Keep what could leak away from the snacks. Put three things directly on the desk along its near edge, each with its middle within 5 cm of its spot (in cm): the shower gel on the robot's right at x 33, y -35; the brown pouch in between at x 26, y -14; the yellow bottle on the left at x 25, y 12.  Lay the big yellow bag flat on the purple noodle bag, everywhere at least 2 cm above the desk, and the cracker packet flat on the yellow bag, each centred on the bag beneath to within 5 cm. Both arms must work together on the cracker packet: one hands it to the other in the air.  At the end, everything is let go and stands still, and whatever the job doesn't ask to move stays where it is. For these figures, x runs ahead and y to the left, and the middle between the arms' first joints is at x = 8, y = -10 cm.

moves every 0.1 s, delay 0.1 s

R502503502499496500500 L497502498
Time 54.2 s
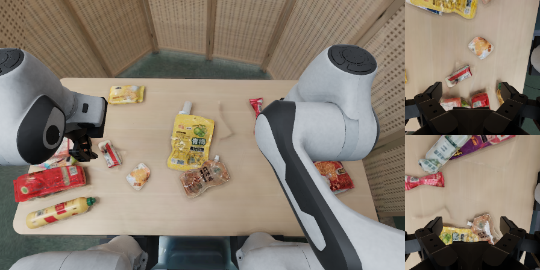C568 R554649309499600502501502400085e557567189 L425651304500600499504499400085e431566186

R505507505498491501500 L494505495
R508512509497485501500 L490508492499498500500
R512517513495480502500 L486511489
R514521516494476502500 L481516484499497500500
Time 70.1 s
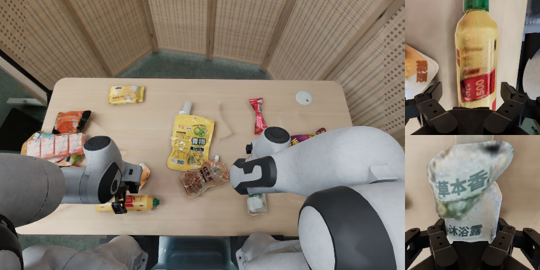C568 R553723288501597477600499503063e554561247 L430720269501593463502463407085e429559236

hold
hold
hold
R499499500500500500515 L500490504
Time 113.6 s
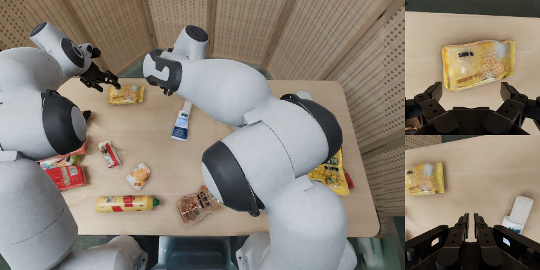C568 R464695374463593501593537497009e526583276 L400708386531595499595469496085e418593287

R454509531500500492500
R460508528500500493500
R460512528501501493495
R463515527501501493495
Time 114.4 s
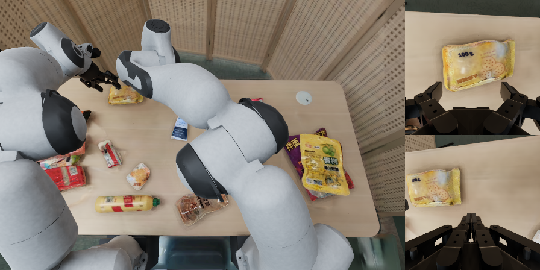C568 R443700382474596499596526496001e514600283 L400708386531595499595469496085e418593287

R486510517502500497499
R491510515502500497499
R494511513502500498499
R494511512502500498499
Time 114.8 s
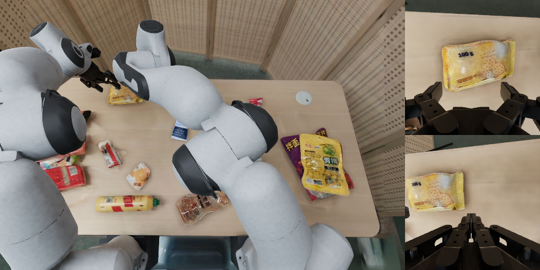C568 R441703383475597499597525496001e512604285 L400708386531595499595469496085e418593287

R494511511502500498499
R494511511502500498499
R494509511503500498499
R494506511503500499499
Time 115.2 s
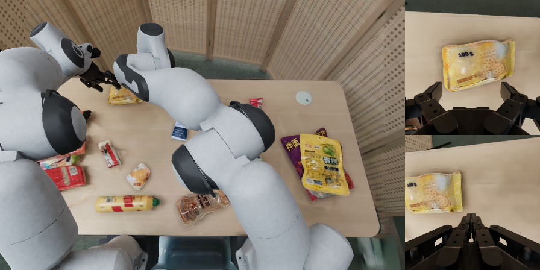C568 R441706383475597498597525496001e511606285 L400708386531595499595469496085e418593287

R494504511503500499499
R494502511503500499499
R494501511503500499499
R494501511503500499499
R494501511503500499499
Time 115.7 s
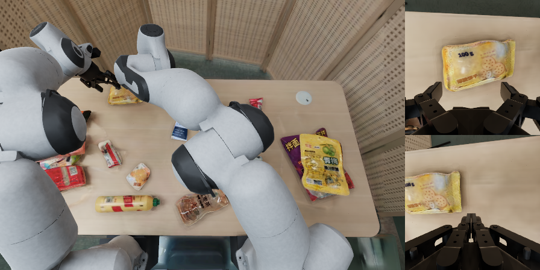C568 R441707383476597498597524496001e511608286 L400708386531595499595469496085e418593287

R494501510503501499499
R495501508
R496500505
R498499503
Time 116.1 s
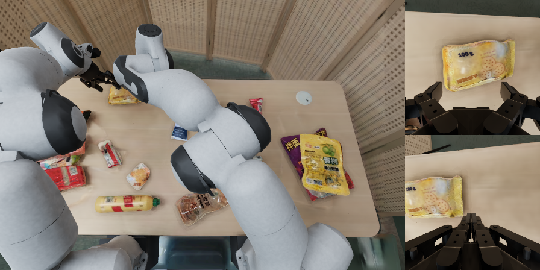C568 R440707385476597500597524496001e510609286 L400708386531595499595469496085e418593287

R500499502
R501499501
R502499500
hold
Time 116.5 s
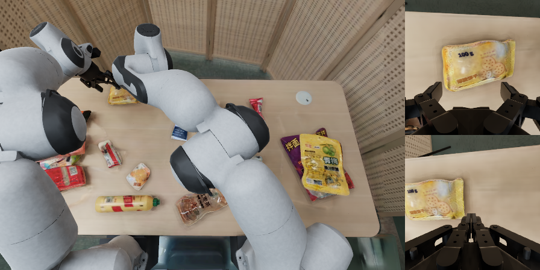C568 R439707386477597501597523496001e510611286 L400708386531595499595469496085e418593287

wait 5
R501500498
R498507501 L501506505500500499500
R495513503 L501513509500499498500
R490526507 L501525515500498497500
R485537512 L502537521500498496500
R485533513500499501499 L503535520501497496500
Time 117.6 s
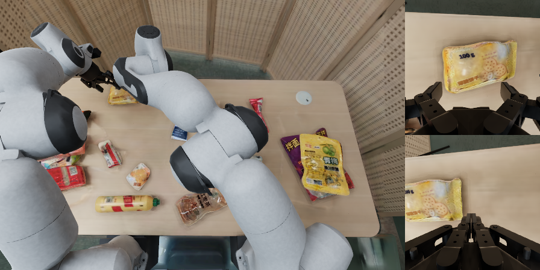C568 R439710386477597500597523496001e509613287 L400711387531595498595469497085e418595289

R486532512 L504533517501498496500
R489527510 L504529513501498497500
R491520508 L504522511502498498500
R492515507 L504517510502498498500
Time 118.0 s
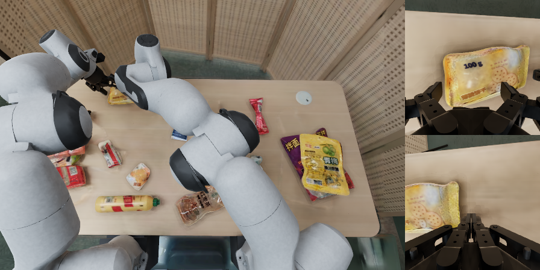C568 R437721388478598500598522497001e508623289 L400721389533594496594467498085e416602293

R490508507 L504514510503498498500
R488503507 L503513510503498499500
R484500506 L502510510503498499500
R481500505 L502508510503498499500
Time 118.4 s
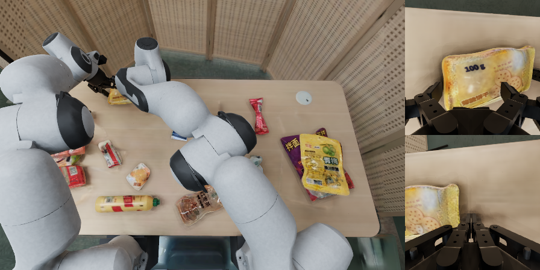C568 R435723389478597501597522497001e507626290 L401723389533594496594467498085e416604294

R480500503 L502507510504498499500
R479501503 L502506509504498499500
R483502502 L502506509503498499500
R487501502 L504505508503499499500
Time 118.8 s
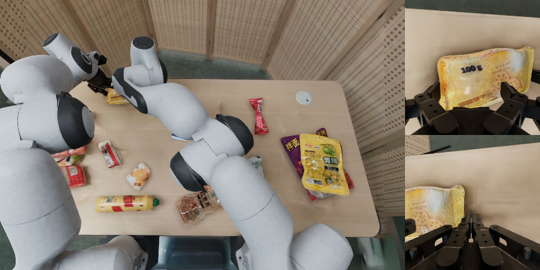C568 R431723389477597501597523497001e507631290 L400723390533594497594467498085e416604294

R490501501 L506505507502499498500
R492501501 L508505505
R492501500 L508499503
R492501499 L507494501
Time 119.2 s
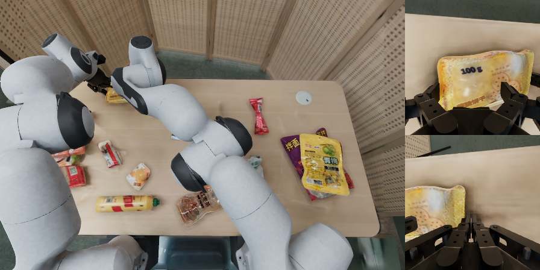C568 R430723390478597501597522497001e507634291 L400724391533594499594467499085e415605294

R492501499 L507489501501501498500
R492501499 L508484500500501496500
R492500498 L508479499500501493500
R492500498 L509475498500501490500
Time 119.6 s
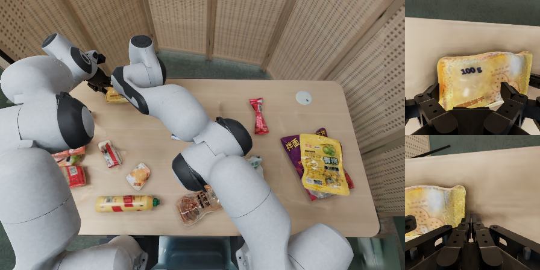C568 R431723390478597500597522496001e507636291 L400723392534594500594466499085e415605294

R492500498 L510470496499501485500
R492500498 L511467495498502482500
R491500498 L511467494498502478500
R491499497 L511468495498502475500
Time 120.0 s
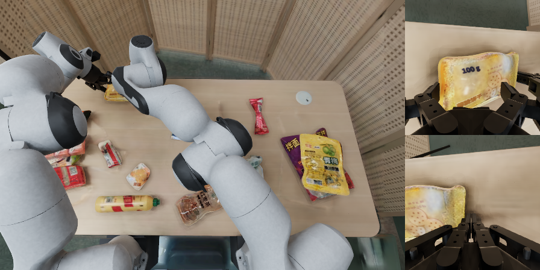C568 R431723390478598500597522496001e507636291 L400718392545589501589455499085e410605293

R491499497 L511473496498502472500
R491499497 L511478497498502471500
R491499497 L507484498498503472500
R492499498 L500488499499503473500
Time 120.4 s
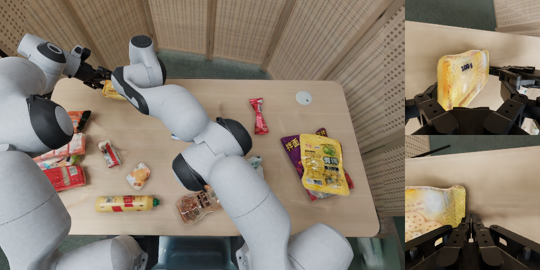C568 R430723390477597500597523497001e507637291 L403710392568574501574432500085e402609292

R495500500 L495493499499502481500
R498500501 L493496499499502489500
L494498499499502496500
R502500502 L497496498
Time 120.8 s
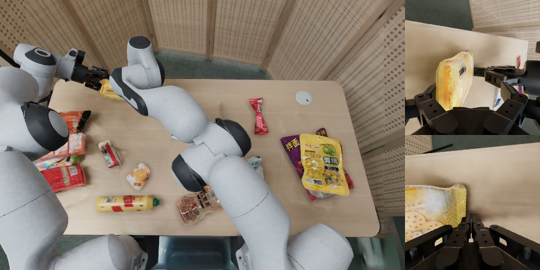C568 R428723389476597500597524497001e507637291 L403709392581559501559419500085e395618292

R506500503500499500499 L498495497499503501460
R510500504 L498495495498503501460
R511500504 L497497495498502501460
R514499504 L496500495498501502460
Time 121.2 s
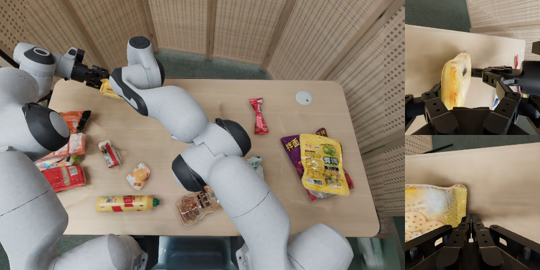C568 R428723389476597500597524497001e507637291 L403707393582558500558418498068e395620293

R517498504 L496503495498501502460
R518498504 L497503496498501502460
R520496504 L499503497498501502460
R521494503 L500502499499500501463
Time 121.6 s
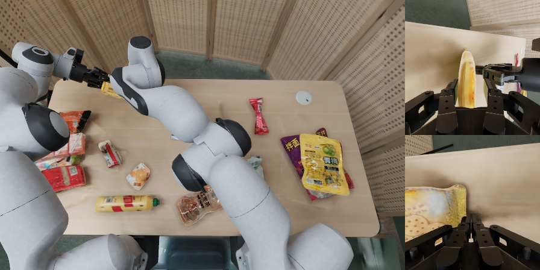C568 R428723390476597500597524497001e507637291 L402707391581558499558419498032e395620293

R521494502 L501501500499500501472
R519494501 L500500500499499500480
R517494500 L500499501499499500482
R515494500 L499499501500499500482
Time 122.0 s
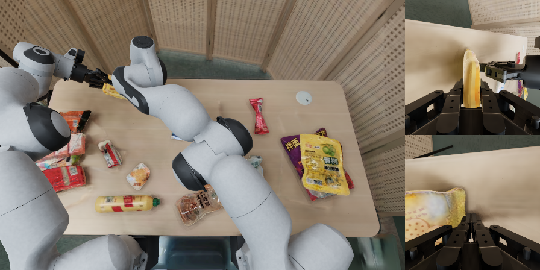C568 R430723390475597501597525497001e507636291 L403708391581559498559419499018e395620293

R515494499 L499499501500499500482
R515494499
R514494498
R511497496
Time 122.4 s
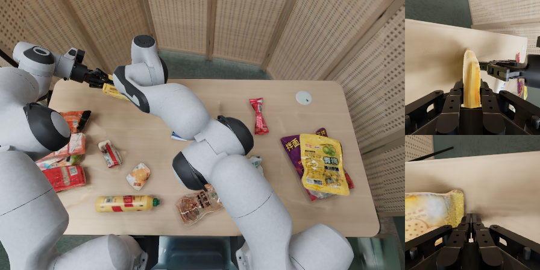C568 R431721392475597502597525498001e508633291 L403708391581559498559419499018e395620293

R508502493
R506509492
R504512492
R501510495
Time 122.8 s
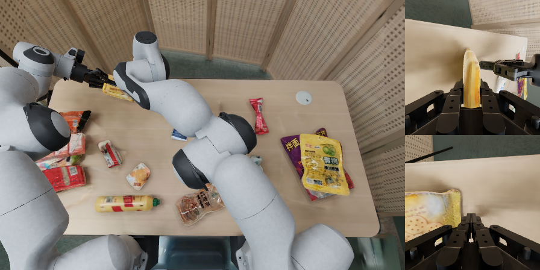C568 R434720391476597500597524498001e508630291 L403708391581559498559419499018e395620293

R498505498
R496500501
R496498502
R497498503
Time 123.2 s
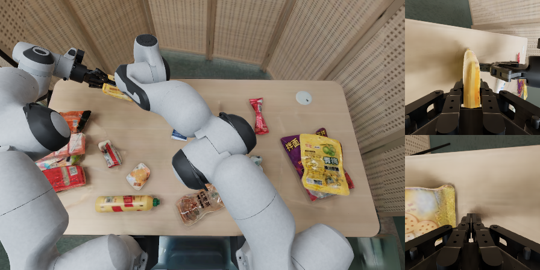C568 R434722389477597499597523498001e508630291 L402708391581559498559419500018e395620293

R499499503
R499499503
R500499503
R499500502
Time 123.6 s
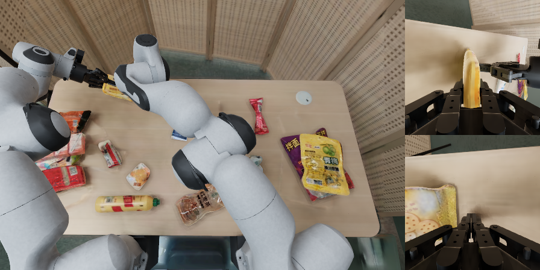C568 R434722390476597500597524498001e508630291 L402708391581559499559419500018e395620293

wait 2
R500502500
R500502500
R500502500
R500502500
R500502500
hold
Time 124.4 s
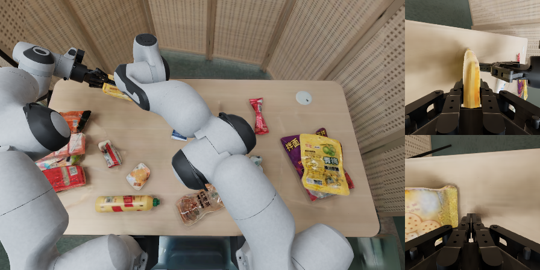C568 R434721390476597500597524498001e508630291 L402708391581559499559419499018e395620293

hold
hold
hold
hold
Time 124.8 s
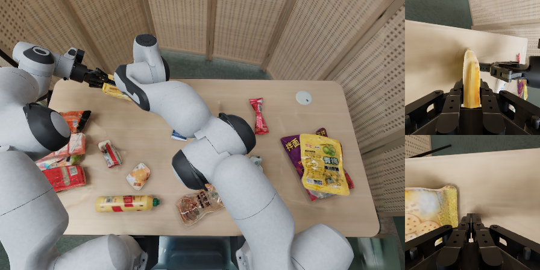C568 R433722390476597500597524498001e508630291 L402708391581559499559419499018e395620293

hold
R503489498
R505479496500499501499
R509465495500500505499 L500493499
R513454492501500509499 L500485499
R518447490501500511499 L500479499
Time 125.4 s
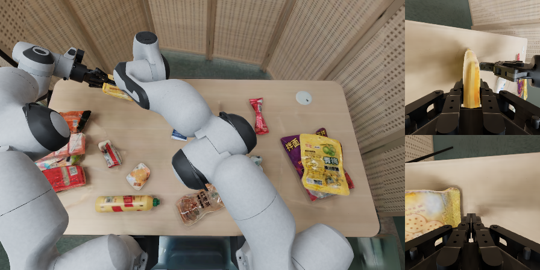C568 R433718392474597501596526497001e509627291 L402707392581559499559419499018e395620293

R527452478501500514514 L504472495499502496490
R533459466500499516505 L508468491499503492490
R537467454500499517505 L511467487498504489490
R540475445500498516507 L514472482498504486490
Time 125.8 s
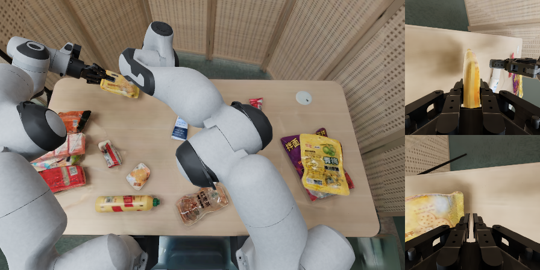C568 R439704392458591504590542495006e515609289 L404698391583555498555417498018e394617291

R542479439501498515507 L517477477497505484490
R542482435502498514500 L520481475497505483490
R533486444503498509500 L515487480498505487490
R534486444503498509506 L520488476499504488490
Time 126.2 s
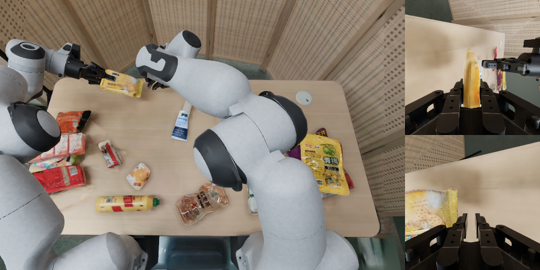C568 R447700384444583505583556493013e524595286 L408693387590544494544410499018e393615290

R534485445504498510506 L524487470500505489490
R536484443504498512505 L531485463500505488490
R532487451504498508500 L524487468501504491490
R534486451504498507507 L525487466501503492490
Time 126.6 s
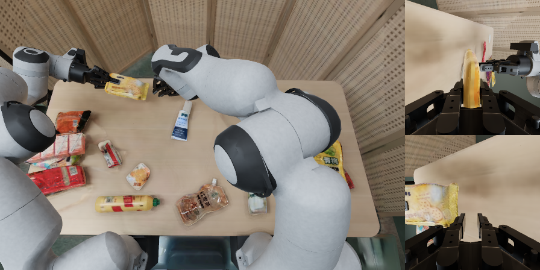C568 R456697374432573507573568492020e534585282 L417690379594533490534406500018e393611288

R534486449504498508507 L526487464502503492490
R535485444504498511506e535465468 L529487460502503492490
R530488449503497508500e529470472 L522490468502502494490
R532487448504497508507 L524491468502501495490
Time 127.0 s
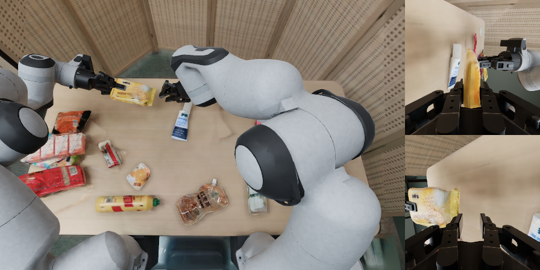C568 R464694366424564510564577492027e541579278 L425687370596527487527404500018e394603285

R533487447504498509507 L525491468502501495490
R535486442504498511500 L529491465502501495490
R529489449503497507500 L522493472503500496490
R531489448503498507507 L523493472503500496490
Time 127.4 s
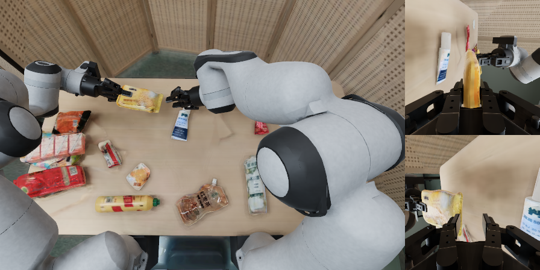C568 R471691360417555512554584493034e547575274 L432685363596522485522403501018e396597282

R531488446504498509507 L524492470503500496490
R533488442504498511500 L527491467503500495490
R528492448504498507500 L521493474503500496490
R531492448503499507506 L522492473503500496490
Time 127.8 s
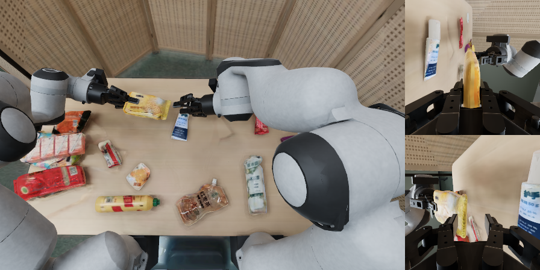C568 R480687350410542514542591494041e552571268 L441683353597517484517402501018e399591279

R531491447503499509506 L523492472503500496490
R534489443503499511505 L527491469503500495490
R529493450503500507500 L520493476503499497490
R530493449503500507507 L521492476503499496490
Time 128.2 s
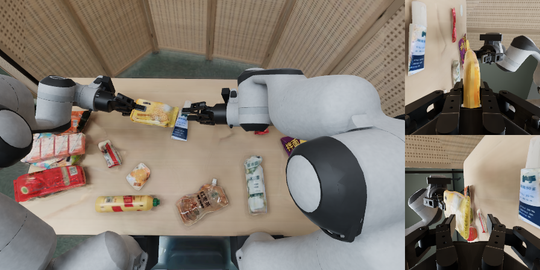C568 R488684342406530515530595495048e556568265 L449681344598512482513401502018e401586276

R529492447503500509507 L523491474503499496490
R531490443503500511506 L527490471503500495490
R525494450503500507500 L521492478503500497490
R525495450503500507506 L520493478504500497490
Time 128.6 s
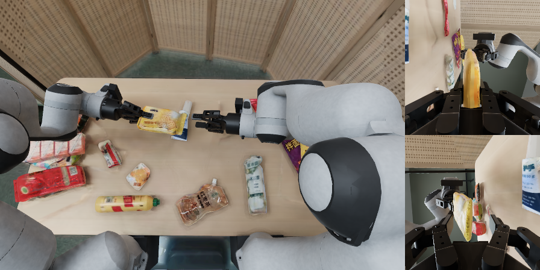C568 R495681336403519518519598496055e559567262 L456679337598508482509400503018e404582273

R521495450503498506506 L519493481504499497490
R519494450502497506500 L518493482504499497490
R518495452502498505500 L517494484504499497490
R514496456502498504500 L514494487504500497490
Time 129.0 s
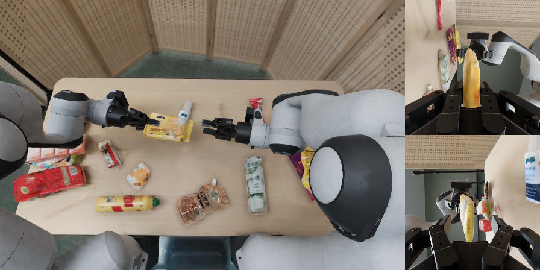C568 R502679329402509520509600498061e563567261 L462678330598505481506400503018e406579270

R508498461501498502500 L509495493504500498490
R505498464501497501500 L507496496504500498490
R503499465501497501500 L506496498504499499490
R504499466501497501500 L506496499504499498490
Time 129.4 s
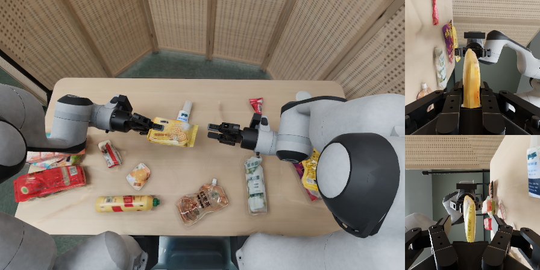C568 R506678325402504521503600498061e565567261 L466677325598503481504400503018e407577269

R504500466501497501500 L506496499504499498490
R504500466501497501500 L506496499504500499490
R504500467501497501500 L506496499504500499490
R502501469501497500500 L505497500504500499490
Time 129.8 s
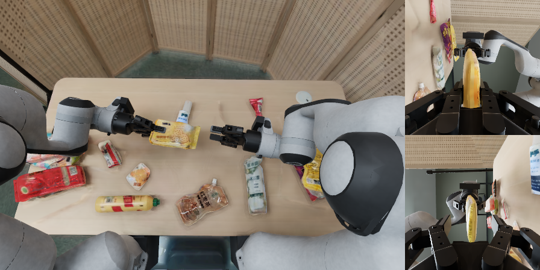C568 R509677322402500521500600499061e566567261 L468676323598502480503400503018e408576268

R500502471501497500500 L503497503504499499490
R497503473501497499500 L501498505504499499490
R496503473501497499500 L500498506504499499490
R495504474500497499500 L500498507504499499490
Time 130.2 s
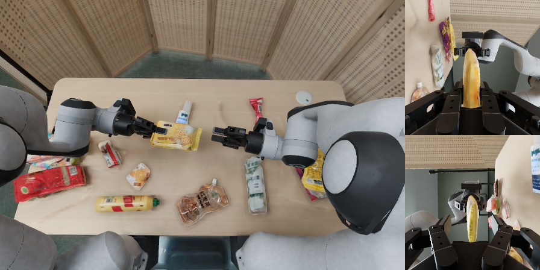C568 R510676322402499521499600500061e567567260 L469676322598502480502400503018e409576268

R495504474500497499500 L500498507504499499490
R496503478 L499498506503499500490
R498500485 L499499505
R499498492 L499500504
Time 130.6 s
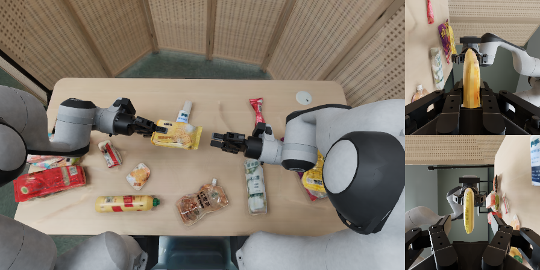C568 R509678316402499519499600499061e567567260 L469675323598502482502400500018e409576268

R499496498 L499500503
R499497501 L498501502
R499498502
hold
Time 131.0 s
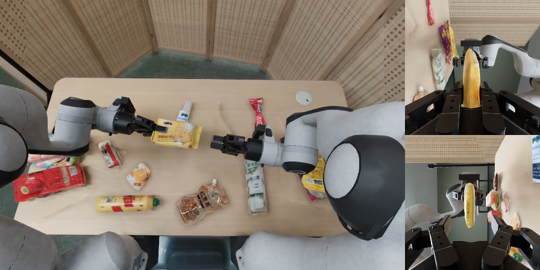C568 R509677315402500519500600501061e566566259 L469675324598502482502400500018e409575268

hold
R500502501
R500502501
R500502501
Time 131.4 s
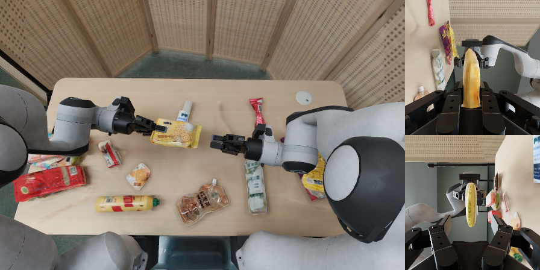C568 R508677315402500519500600501061e566566258 L469675324598503482502400500018e409575268

R500502501
R500502501
R500502501
R500502501
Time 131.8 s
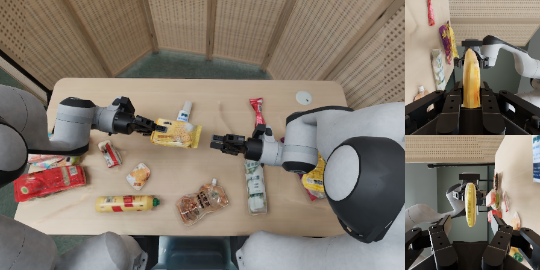C568 R509677315402500519500600500061e566566258 L469675324598503482502400500018e409575268

hold
hold
hold
hold
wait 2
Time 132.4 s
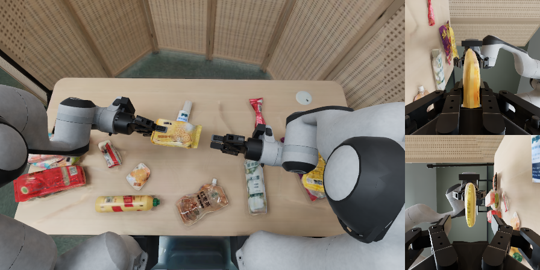C568 R509677315402500519500600500061e566566258 L469676324598502482502400500018e409576268

hold
R489500504
R480500507
R480500507
R477501507500499499495
R478501507500499499495
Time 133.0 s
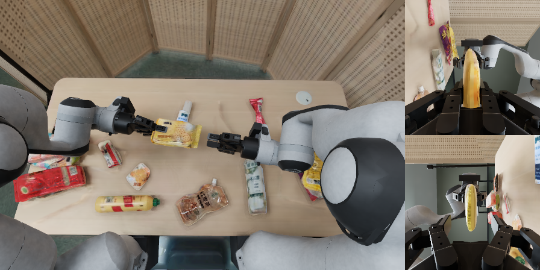C568 R504677316402500519500600500059e565566259 L469676324598502482502400500018e409576268

R479500508
R481500508
R484500508
R489500507
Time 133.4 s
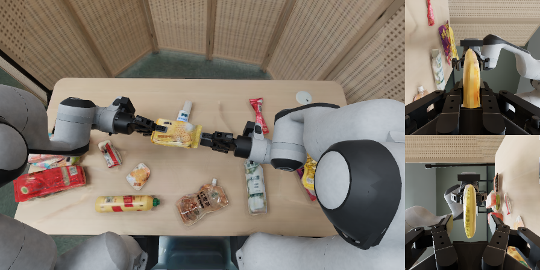C568 R499677317402501519500600500056e563566259 L469675324598502482502400500018e409576268

R490500506
R490500506
R488500506
R487501506
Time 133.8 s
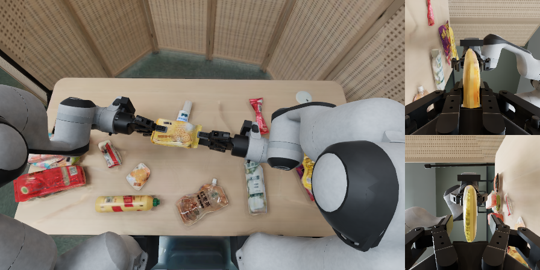C568 R497677318402501519501600500056e562566259 L469675324598502482502400500018e409576268

R489501506
R492501505
R494501505
R496501505
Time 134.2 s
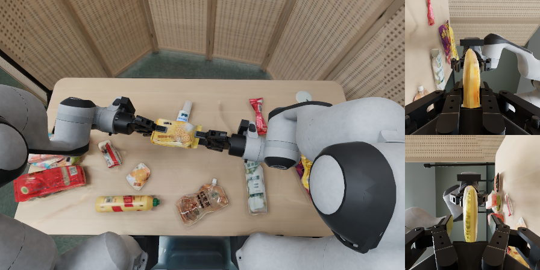C568 R495676318402501519501600500056e561566259 L469675324598502482502400500018e409576268

R496501505
R496501504500500500460
R496501504500500500460
R498501502500500500460
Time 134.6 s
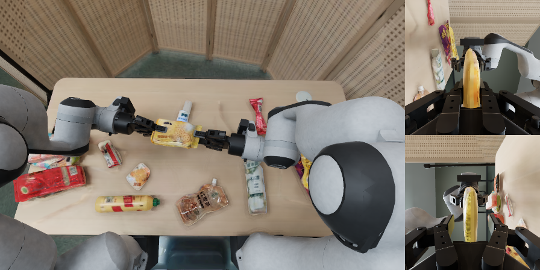C568 R494676319402501519501600500043e561566260 L469676324598502481502400500018e409576268

R499501501500500501460
R501501501500500501466
R502501501500501500475
R502501500500501500483 L501498500
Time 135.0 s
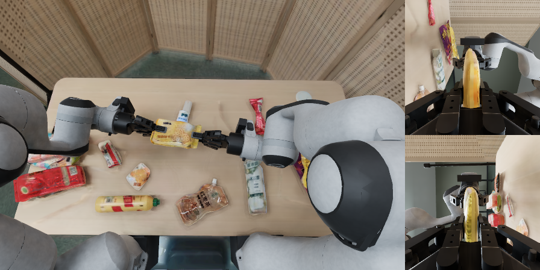C568 R493676319402500518500600500017e561566260 L469676324598502482502400500018e409576268

R503501500500501500484 L502498500
R503501500500501500484 L502498500
R503501500 L502498500
R503501500 L502498500
R502501500 L502498500
R502501500 L501498500
R502501500 L501498499
R502502500
R502502500
R501502500
R501502500
R501502500
R501502500
R501502500
R501502500
R501502500
R501502500
R501502500
R501502500
R501502500 L500499500500500499540
R501502500 L500499500500500499540
